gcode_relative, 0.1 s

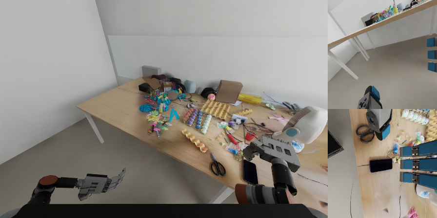R 423 -464 211, 0 -1 -100, -33 94 0, 42, tips -99 -62 138, -103 -117 138, -78 -135 135, -51 -150 132. L 457 433 -93, 88 28 -38, 28 -96 -5, 144, tips -104 36 147, -157 205 127, -127 221 126, -94 234 127. Base. Camera 123 1 729, 81 0 -58, 0 -100 0

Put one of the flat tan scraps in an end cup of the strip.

T1 G91 G1 X0.0 Y0.0 Z0.0 A0.0 B0.0 C0.0 S42.7
T2 G91 G1 X0.0 Y0.0 Z0.0 A0.0 B0.0 C0.0 S144.5
M100 (base) 5.1 -0.4 0.5
